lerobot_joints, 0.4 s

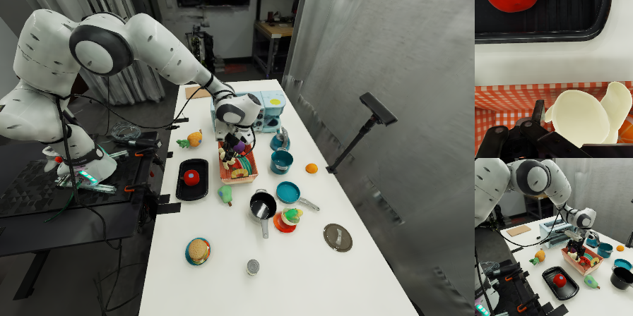R joints 2 47 1 -93 1 116 5, 566 38 91, -41 1 -91, 4 100 -1, 89. Camera 549 -558 763, 10 64 -76, 99 -15 0
{"j1.pos": 2.0, "j2.pos": 46.6, "j3.pos": 1.2, "j4.pos": -93.1, "j5.pos": 1.1, "j6.pos": 116.1, "j7.pos": 5.5, "grip.pos": 100}

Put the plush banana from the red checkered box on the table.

{"j1.pos": 2.1, "j2.pos": 46.8, "j3.pos": 1.2, "j4.pos": -92.4, "j5.pos": 0.8, "j6.pos": 115.7, "j7.pos": 5.6, "grip.pos": 100}
